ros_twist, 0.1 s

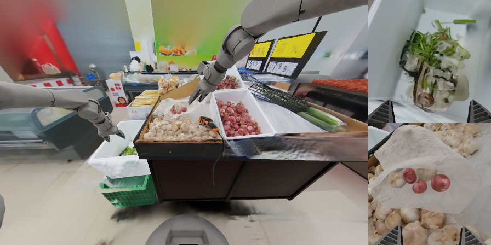R 644 -45 248, 52 32 -80, 53 -85 0, 69. L 625 520 -38, 38 14 -91, 35 -94 0, 90. Base. Camera 46 24 474, 84 0 -54, 0 -100 0

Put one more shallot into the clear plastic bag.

finished: true
